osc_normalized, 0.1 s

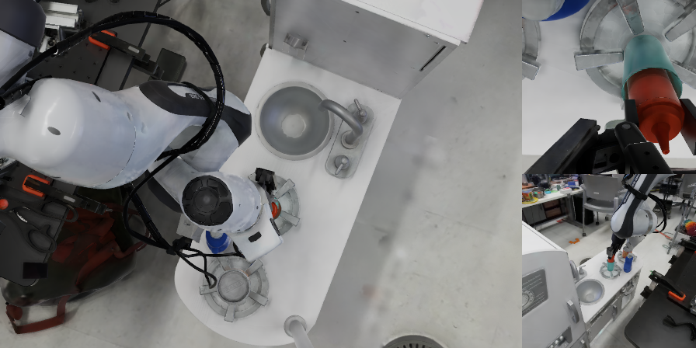R 640 7 115, 22 11 -97, -17 98 8, 33. Camera 646 -46 1311, -4 9 -100, 91 41 0

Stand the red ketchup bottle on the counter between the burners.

[0.001, 0.001, 0.055, 0.000, 0.000, 0.000, 1.00]
